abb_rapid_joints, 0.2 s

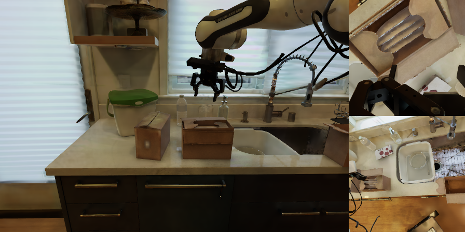R joints -20 14 12 -88 0 110 59, 665 -108 250, 14 1 -99, 92 37 14, 88. Camera 53 462 434, 79 -53 -30, -55 -83 0
MoveAbsJ [-20.3,13.6,11.6,-87.5,-0.4,109.6,58.6], vmax, fine, tool0;
g_MoveTo 88.2;

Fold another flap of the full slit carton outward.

MoveAbsJ [-21.4,13.9,14.1,-83.6,0.4,101.6,34.8], vmax, fine, tool0;
g_MoveTo 88.1;
